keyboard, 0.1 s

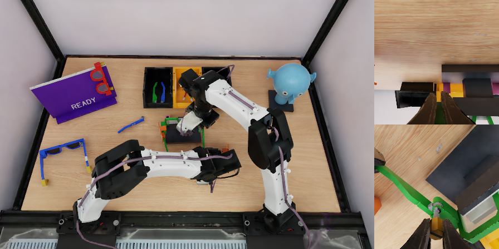R 60 852 489, 0 100 2, -73 -2 68, 12. L 72 901 405, 0 73 69, -100 1 -1, 6. Camera 964, 1 87 50, 100 -1 0

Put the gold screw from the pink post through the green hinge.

R> x12 L> x6
